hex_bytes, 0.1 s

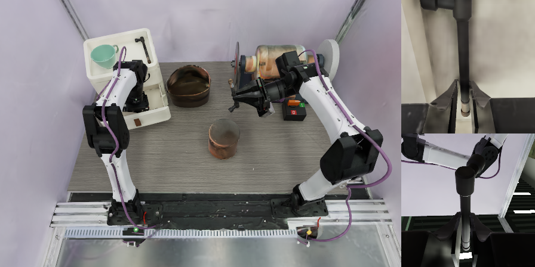R 87 565 443, -95 27 -14, 18 12 -98, 11. L -273 807 563, -28 96 -2, -28 -6 96, 11. Camera 909, -3 87 49, 100 4 0

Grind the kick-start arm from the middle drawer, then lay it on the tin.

8357ED8467DE886745FFF82380E78D7B98077ECFFF
